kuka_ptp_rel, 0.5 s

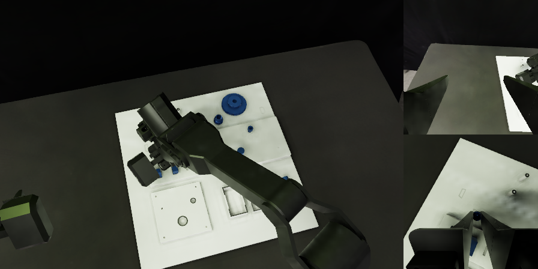R joints 27 127 97 -32 1 3, 475 -8 40, 43 19 -88, 41 -91 0, 9. L joints 0 69 73 -44 0 -1, 347 252 281, 77 0 -64, 1 -100 1, 85. Camera 150 0 760, 43 -12 -90, -26 -97 1

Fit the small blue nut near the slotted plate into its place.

R: PTP_REL {A1 0.05, A2 0.22, A3 -0.01, A4 0.11, A5 0.06, A6 -0.19}
R: GRIP(22.5)
